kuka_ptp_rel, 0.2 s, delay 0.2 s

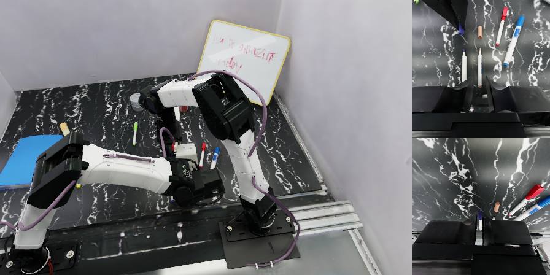R joints 37 115 85 -57 3 41, 282 -72 39, 7 -2 -100, -5 -100 1, 11. L joints -85 124 90 -48 -49 -77, 142 -111 41, 76 -3 -65, -4 -100 0, 30. Camera -304 -102 765, 66 -10 -75, -15 -99 0

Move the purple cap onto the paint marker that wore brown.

R: GRIP(0.0)
L: PTP_REL {A1 0.04, A2 0.13, A3 -0.79, A4 1.01, A5 0.01, A6 0.07}
L: GRIP(30.4)
